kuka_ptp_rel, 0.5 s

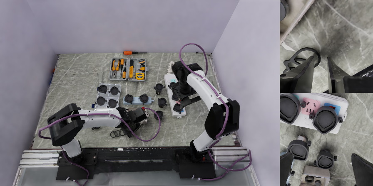R joints 17 91 79 -78 15 88, 268 -235 140, 7 -24 -97, -95 -31 1, 88. L joints -65 96 54 -36 -5 -18, 126 38 17, 17 -18 -97, -72 -69 0, 19. Camera -185 -1 953, 52 -2 -85, -2 -100 1

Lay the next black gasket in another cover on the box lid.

R: GRIP(88.0)
L: PTP_REL {A1 -0.18, A2 -0.11, A3 -0.10, A4 0.24, A5 -0.11, A6 -0.32}
L: GRIP(15.7)
